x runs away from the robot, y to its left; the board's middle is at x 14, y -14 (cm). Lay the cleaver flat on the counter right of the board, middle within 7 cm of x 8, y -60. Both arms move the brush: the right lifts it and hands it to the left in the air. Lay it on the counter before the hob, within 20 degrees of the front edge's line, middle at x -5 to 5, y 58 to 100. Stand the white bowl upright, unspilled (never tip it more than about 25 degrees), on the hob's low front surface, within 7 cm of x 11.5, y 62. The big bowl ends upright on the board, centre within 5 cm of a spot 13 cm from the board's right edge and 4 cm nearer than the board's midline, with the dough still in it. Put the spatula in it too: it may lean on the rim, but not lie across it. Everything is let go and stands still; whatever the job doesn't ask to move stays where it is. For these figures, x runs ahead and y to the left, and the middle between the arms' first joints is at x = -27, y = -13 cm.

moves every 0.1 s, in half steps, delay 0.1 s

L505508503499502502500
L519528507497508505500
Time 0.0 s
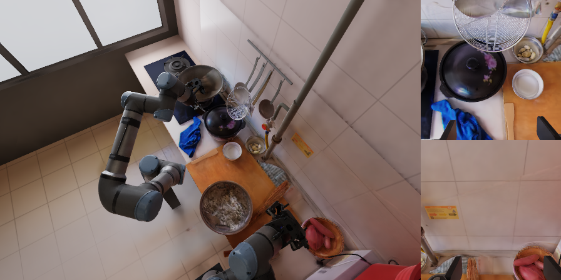C562 R577699280571555544551502414087 L490736424542588523549500413087

L540560514496516512500
L570602517495526520500
L601644513495536527500
L631688499496546534500
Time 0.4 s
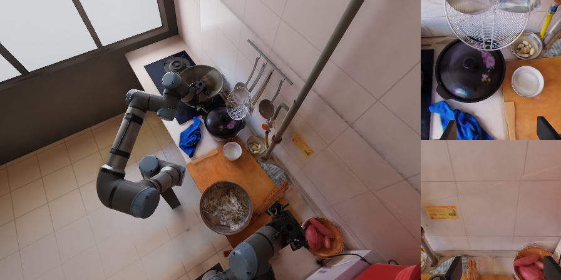C562 R577699280571555544551502414087 L495744425538590518542501409087

L656726471500554540500
L626684467501542534500
L634706440504546536500
L635724409508550538500
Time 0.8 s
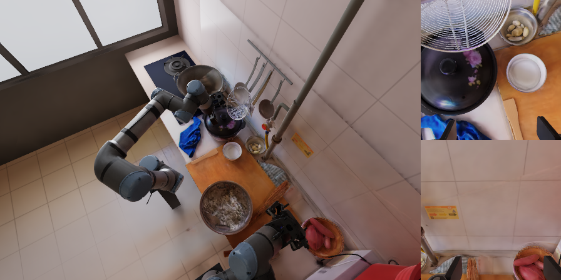C562 R577699280571555544551502414087 L512768423527596511523505403087

L606680419505540530500
L606700392509546531500
L595708369513548531500
L573666391511538523500
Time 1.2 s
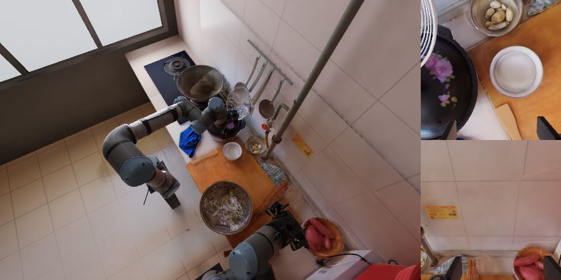C562 R577699280571555544551502414087 L526792412516598510503510401087

L562672377514540525500
L550662375513538522500
L536650379514536521500
L526622399512528517500
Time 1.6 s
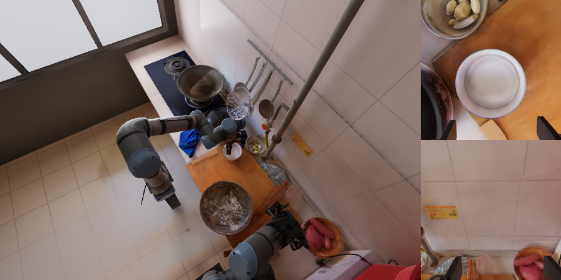C562 R577699280571555544551502414087 L534813397508599513485514402087

L515584431508520511500
L507550459505512507500
L503526477503506504500
L501514489
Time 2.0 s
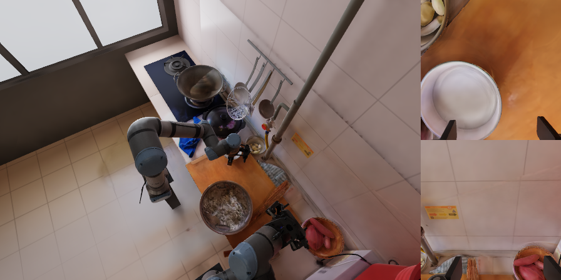C562 R577699280571555544551502414087 L535822389505599516477517404087

L501506494
L501504498
hold
hold
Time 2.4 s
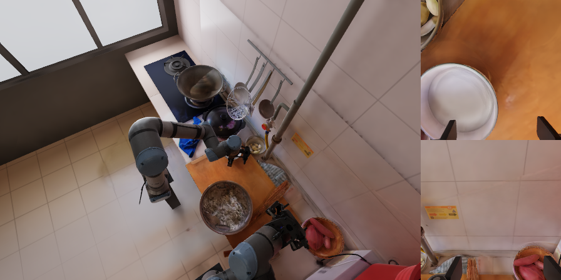C562 R577699280571555544551502414087 L535823389504599516476517404087

hold
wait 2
L500500500500500500460
L500502500500500500460
L499504502500500500460
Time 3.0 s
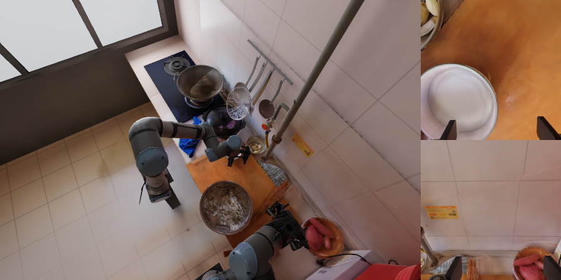C562 R577699280571555544551502414087 L535823389504599517476517404087

L499506502
L499508502500500500467
L499508502500500500481
L499510502500500500493
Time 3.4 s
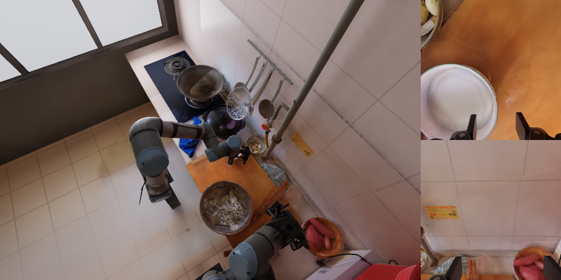C562 R577699280571555544551502414087 L535824389504599517476517404047

L499510502500500500493
L499510502
L499510502
L499508502
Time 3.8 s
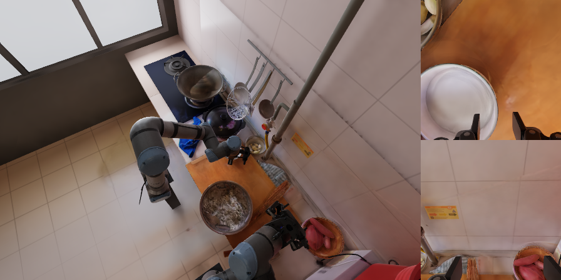C562 R577699280571555544551502414087 L535825389504599517476517404040

L499508502
L500508500
L500508500
L500510500
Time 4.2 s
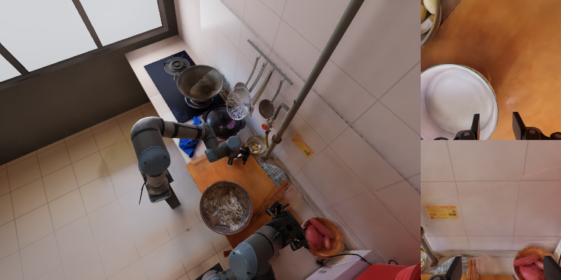C562 R577699280571555544551502414087 L535826389504599517476517404040

L499510502
L497510501
L497508501
L499508502
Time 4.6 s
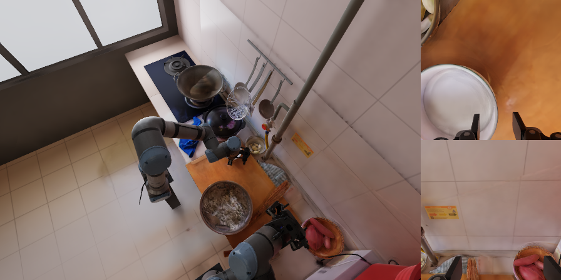C562 R577699280571555544551502414087 L535827389504599517476517404040

L499508502
L499508502
L499508502
L499510502
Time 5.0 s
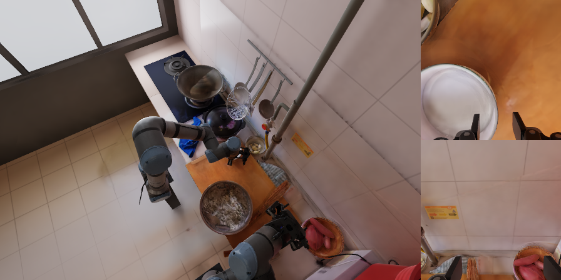C562 R577699280571555544551502414087 L535828389504599517476517404040

L499510502
L501510503
L501510503
L501508503
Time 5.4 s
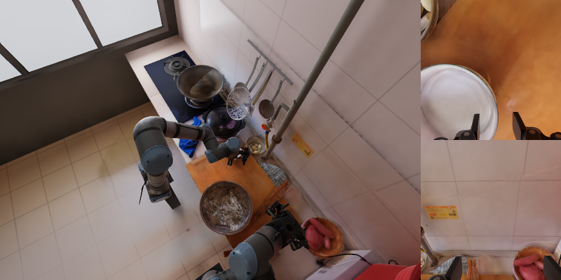C562 R577699280571555544551502414087 L535829389504599517476517404040

L500508500
L500508500
L500508500
L499508502
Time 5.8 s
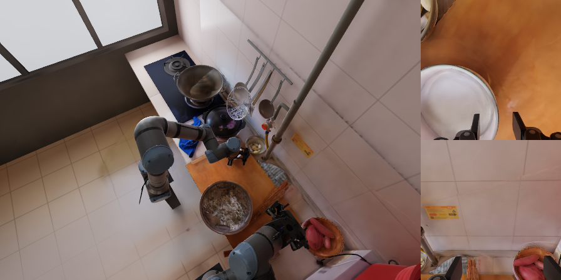C562 R577699280571555544551502414087 L535830390504599517476517404040

L499510502
L499510502
L499510502
L501510503
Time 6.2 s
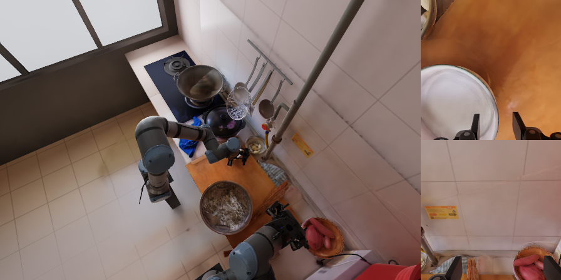C562 R577699280571555544551502414087 L535831390504599517476517404040

L501508503
L501508503
L499508502
L499508502
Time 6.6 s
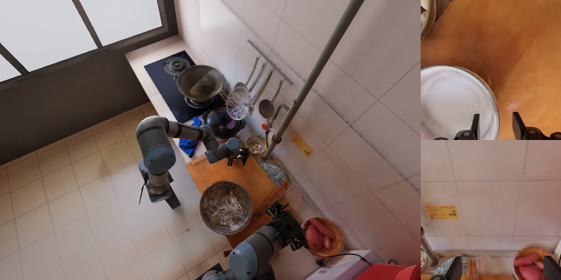C562 R577699280571555544551502414087 L535832390504599517476517404040

L499510502
L500510500
L500510500
L500508500
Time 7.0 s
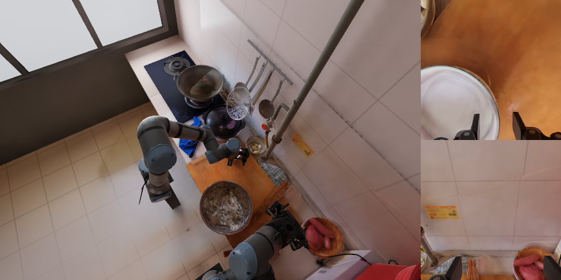C562 R577699280571555544551502414087 L535833390504599517476517404040

L499508502
L499508502
L501508503
L501510503
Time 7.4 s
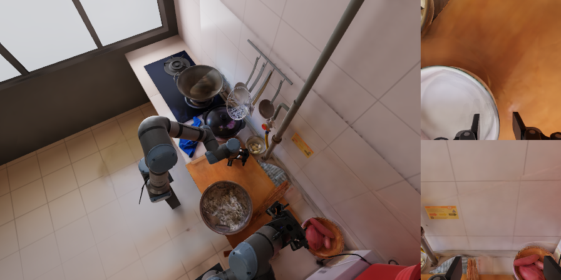C562 R577699280571555544551502414087 L535834390504599517476517404040

L501510503
L499510502
L500508500
L500508500
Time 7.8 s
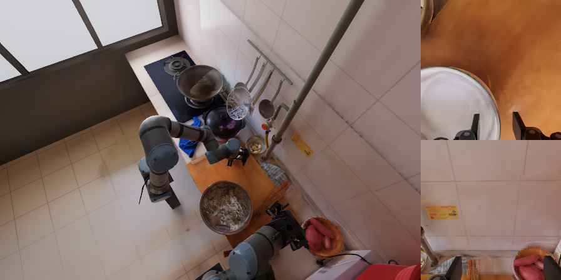C562 R577699280571555544551502414087 L536835390504599517476517404040

L500508500
L499508502
L499510502
L499510502
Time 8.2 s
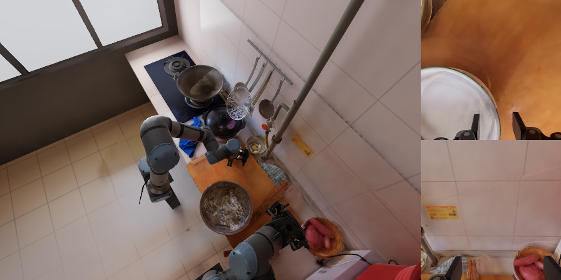C562 R577699280571555544551502414087 L536836391504599517476517404040

L499508502
L500506500
hold
hold
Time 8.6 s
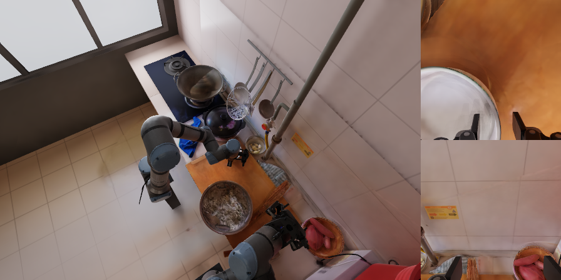C562 R577699280571555544551502414087 L535837391504599517476517404040

hold
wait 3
L500498500500500500460
L500498500500500500460
L500498500500500500460
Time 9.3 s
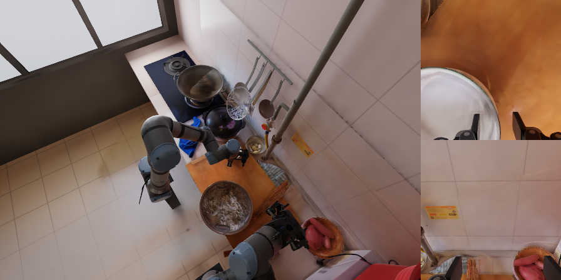C562 R577699280571555544551502414087 L535837391504599517476517404040

hold
L502498501500500500475
L502498501500500500489
L502498501500500500494
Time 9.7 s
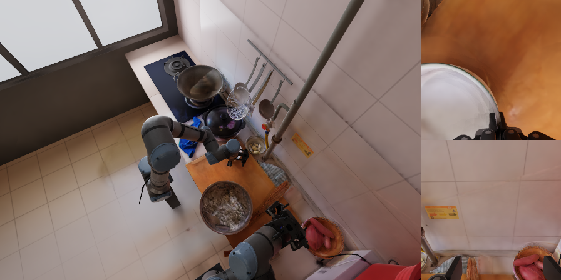C562 R577699280571555544551502414087 L535837390504599516476517404006

L502498501500500500494
L502498501501500498494
hold
hold
hold
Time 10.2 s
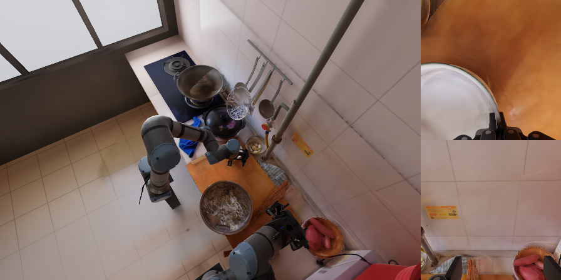C562 R577699280571555544551502414087 L536837391504599517476517404006

hold
L495480502
L490458502
L460434504
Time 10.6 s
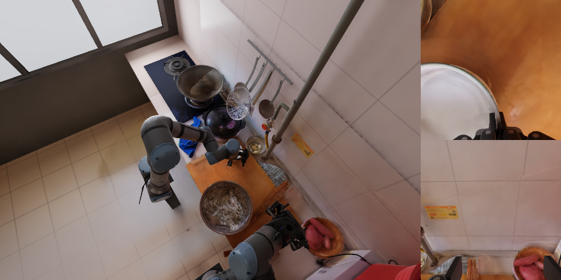C562 R577699280571555544551502414087 L535836391505598517476517404006

L430416510
L400406512
L375406513
L360406515
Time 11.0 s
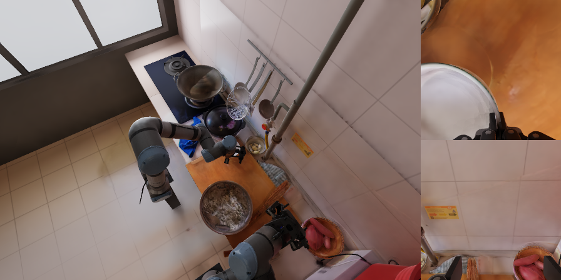C562 R577699280571555544551502414087 L527825392505598517476518404006

L353406515
L351406516
L349408515
L349408515
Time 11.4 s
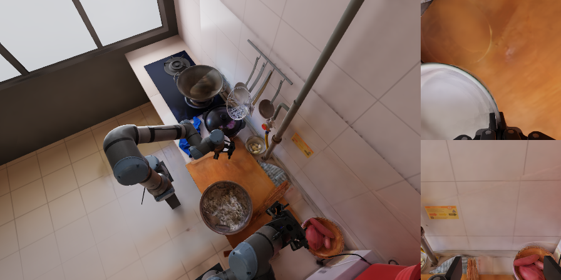C562 R577699280571555544551502414087 L509813394505598517476518404006

L350408514
L350408514
L350410514
L364418512
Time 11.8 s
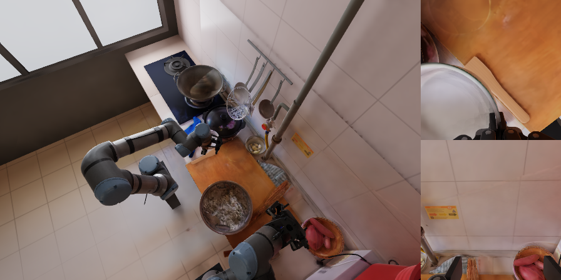C562 R577699280571555544551502414087 L493803396505598517476518404006

L378428510
L414450506
L445468502
L470482501
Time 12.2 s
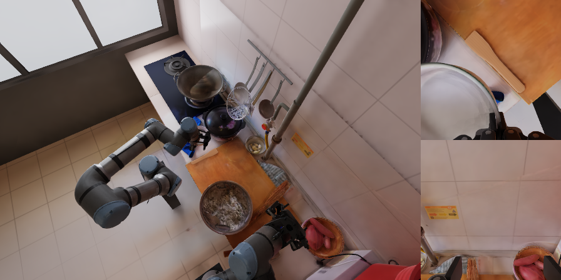C562 R577699280571555544551502414087 L478794398505598517476518404006

L487490500
L494494499
L498496499
hold
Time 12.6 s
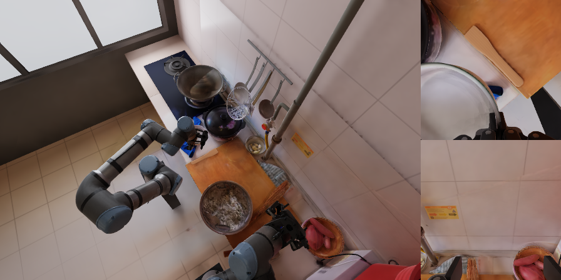C562 R577699280571555544551502414087 L476793398505598517476517404006

hold
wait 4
L503504513
L503514551
L500530606499500502494
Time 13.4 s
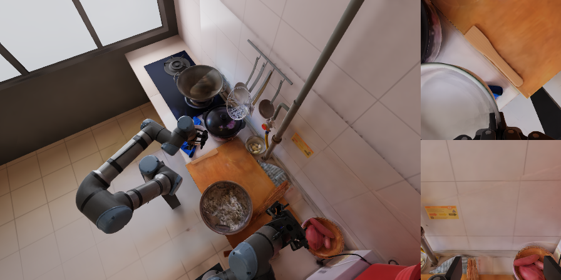C562 R577699280571555544551502414087 L476793399505598517476517404006

L489552672
L464576731
L464566695
L430586722
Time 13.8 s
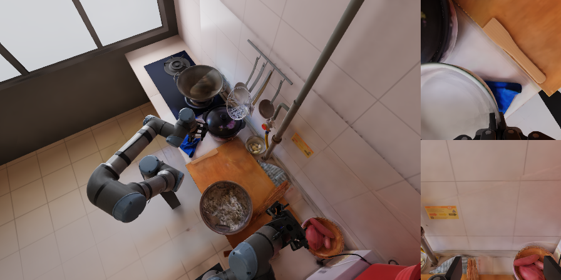C562 R577699280571555544551502414087 L475799420504599516476517404006

L392606737
L402588690
L366606699
L337616689
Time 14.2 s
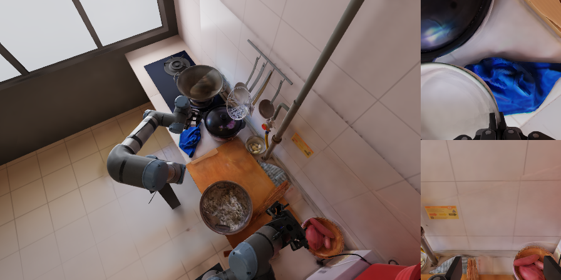C562 R577699280571555544551502414087 L465810445504599516476517404006

L363596646
L346600635
L355592610
L374576586
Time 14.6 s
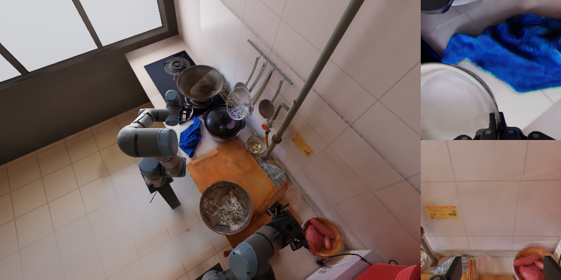C562 R577699280571555544551502414087 L447822464504599516476516404006

L408554559
L443534534
L469518518
L485508508
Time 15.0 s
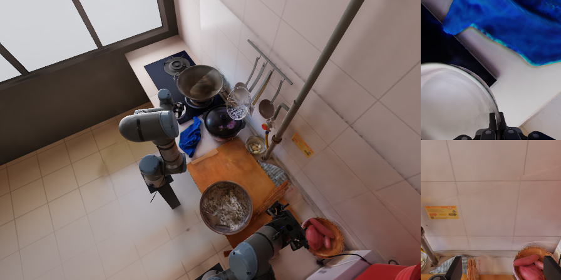C562 R577699280571555544551502414087 L437829470504599516476517404006

L492504503
L495500502
hold
hold
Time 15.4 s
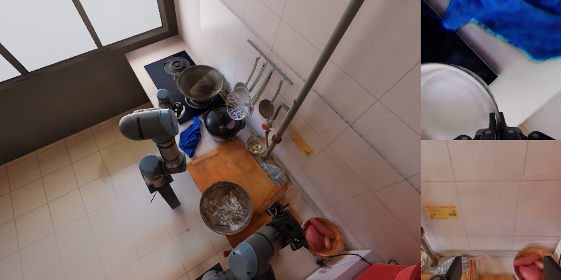C562 R577699280571555544551502414087 L436829471504599516476517404006

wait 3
L510506507
L516510517
L521516524
L525518531
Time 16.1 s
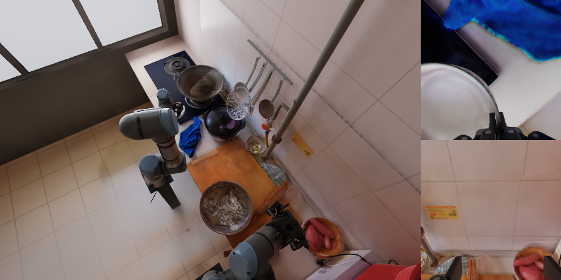C562 R577699280571555544551502414087 L437830472504599516476517404006

L528520534
L524518528
L524518528
L525520531
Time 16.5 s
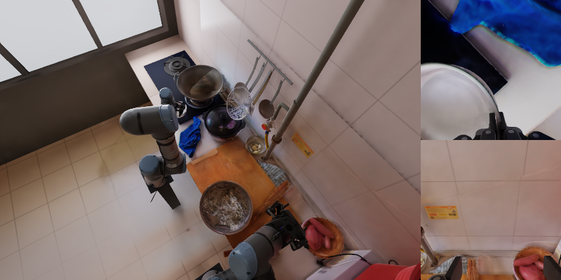C562 R577699280571555544551502414087 L440832476504599516476517404006

L527520531
L528522534
L528522534
L524518528
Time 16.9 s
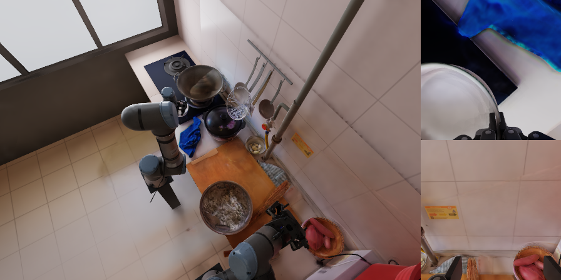C562 R577699280571555544551502414087 L443834479504599516476517404006

L518524522
L512528515
L509530509
L506530505
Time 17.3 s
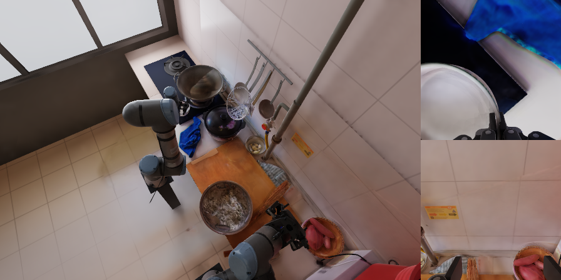C562 R577699280571555544551502414087 L445837482504599516476517404006

L503526504
L502520501
L501514498500500500534
L501510498500500500534
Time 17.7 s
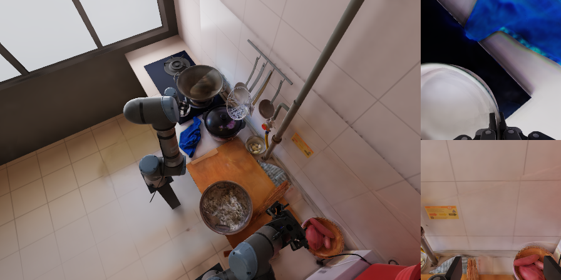C562 R577699280571555544551502414087 L445839483504599516476517404006

L501506498500500500534
L501504498500500500534
L502506496500500500522
L501504498500500500507
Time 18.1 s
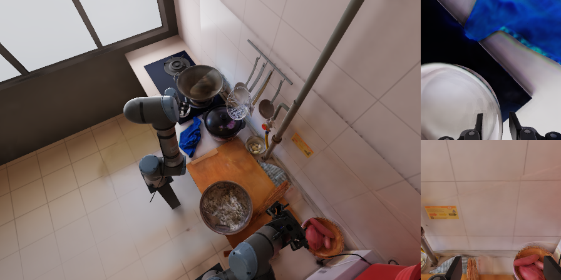C562 R577699280571555544551502414087 L445840483504599517476517404040

L501504498
hold
hold
hold
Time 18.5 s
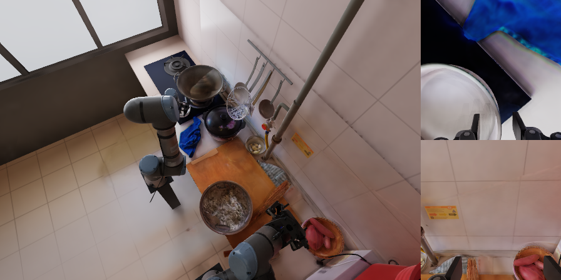C562 R577699280571555544551502414087 L445840482504599517476517404040

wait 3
L500476496
L497454492
L506422467498504499500
L510398445497510501500
L522390412496516503509
L531392386494522504509
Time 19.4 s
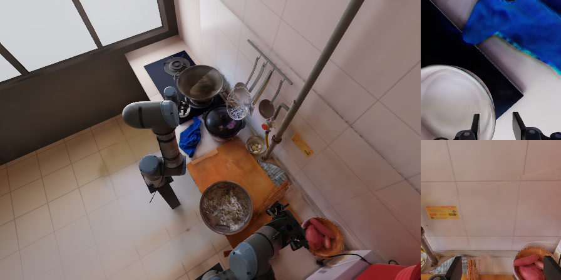C562 R577699280571555544551502414087 L446831478504599516474516405040

L540396368494526504514
L544400356493528505514
L544404352491530504512
L545404348491532504511
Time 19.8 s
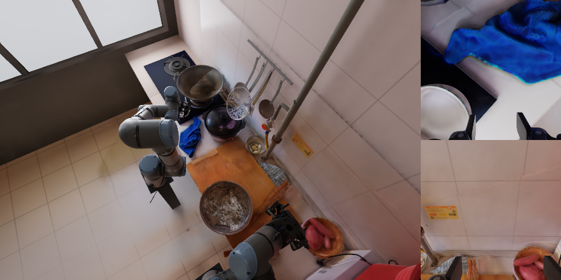C562 R577699280571555544551502414087 L451818462504599512464513408053

L545406348491532504512
L545406348491532504511
L545406348491532504511
L534428385494524504511
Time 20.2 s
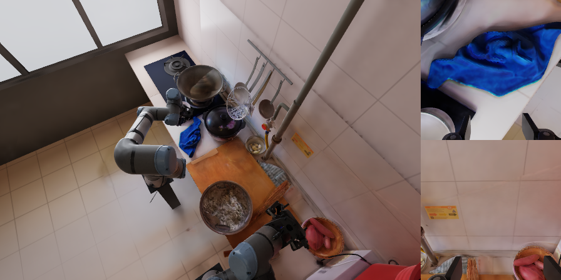C562 R577699280571555544551502414087 L456807444504600508452509413065

L534426385494524504506
L535424383493524505511
L538416371493526505506
L541410362493528505511
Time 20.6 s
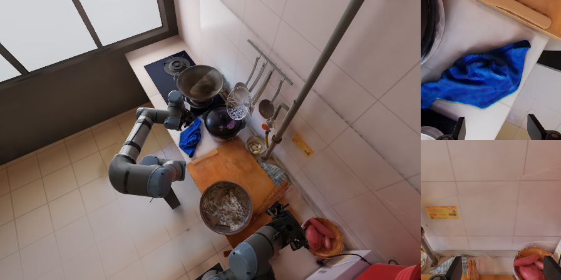C562 R577699280571555544551502414087 L461798430503600504443505418071

L544406356493530505511
L538414367493526505509
L534422380494524504509
L524444413496518503500
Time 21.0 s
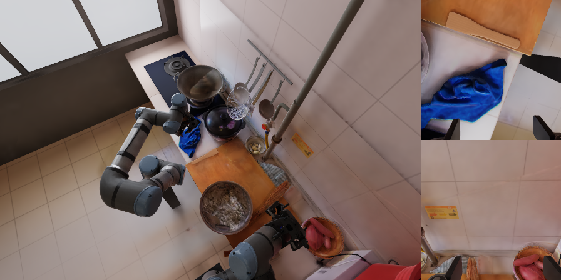C562 R577699280571555544551502414087 L466788413501600501434501425082

L515464445497512501500
L508480471499506502500
L503488486
L501494494
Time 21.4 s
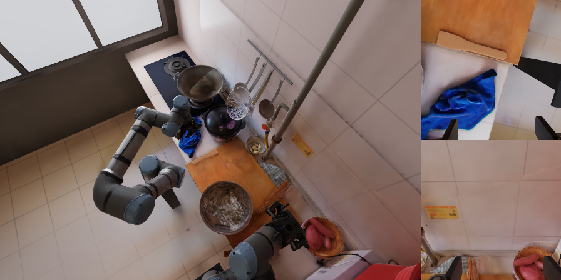C562 R577699280571555544551502414087 L468784406500600500430500429085

L501496498
hold
hold
hold
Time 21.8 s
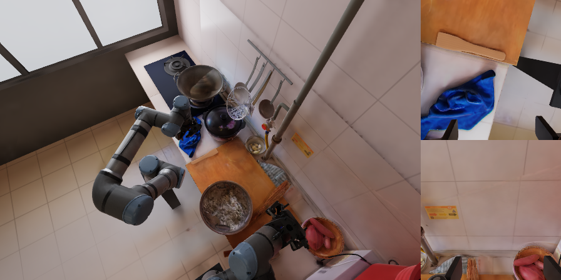C562 R577699280571555544551502414087 L468783406500600500430500429085

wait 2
R498504504501502503500
R493516514506510510500
R484536532512520520500
R476560553519534530500
R471584571527546540500
